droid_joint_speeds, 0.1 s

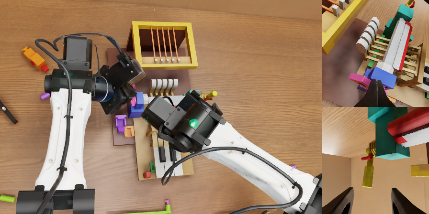R joints 48 110 92 -76 57 -87, 346 -80 203, 61 -57 -55, 68 73 -1, 45. L joints -2 103 78 -48 48 50, 375 108 174, 16 -76 -63, -89 -39 24, 0. Camera 140 206 860, 27 -23 -93, -6 -97 23

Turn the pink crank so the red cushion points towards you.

[0.00, 0.00, 0.00, 0.00, 0.00, 0.00, 0.52, 0.04, -0.06, 0.11, -0.24, 0.03, 0.07, 1.00]
